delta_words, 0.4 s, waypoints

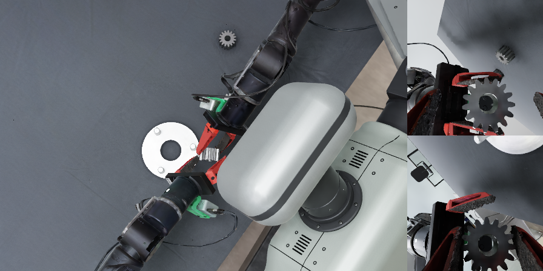R 15 1070 160, -53 48 -70, 71 71 -5, 42. L 10 1070 142, 53 47 71, -71 71 7, 81. Camera 1205, 0 98 18, 100 0 0

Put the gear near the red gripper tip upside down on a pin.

R up 4 near 3 tipnear 1 close 42 L right 2 down 3 away 1 tipnear 1 close 1
